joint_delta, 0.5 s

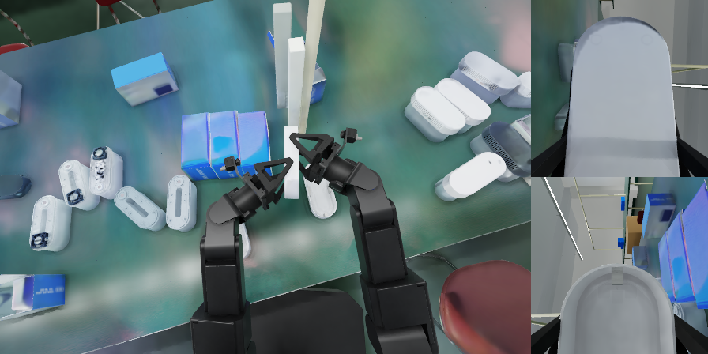R joints -24 -2 12 -87 -93 -22 44, 532 18 229, 55 83 -2, -2 -1 -100, 71. L joints 12 8 2 103 81 26 -54, 474 34 230, 64 -77 0, 2 1 100, 70. Camera 267 41 763, 33 7 -94, 4 -100 -6

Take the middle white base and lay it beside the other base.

R500500500500500501500459 L500500500500500493500526
